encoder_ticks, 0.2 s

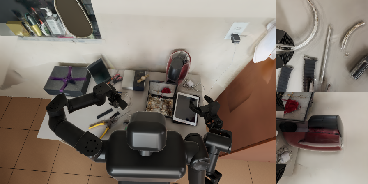R joints 23 -9 -47 -161 -26 63 38, 370 -329 226, 92 27 -27, 29 -96 1, 94. L joints -90 61 -106 -118 -9 14 -73, 391 217 26, 0 0 -100, -70 71 0, 9. Camera -119 14 1174, 48 3 -88, 3 -100 -2
2313,1948,1514,218,1750,2760,2485,94,1029,2741,843,703,1946,2204,1218,9

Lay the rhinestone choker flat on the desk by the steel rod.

2313,1948,1514,218,1750,2760,2485,94,1035,2738,839,711,1941,2199,1224,2
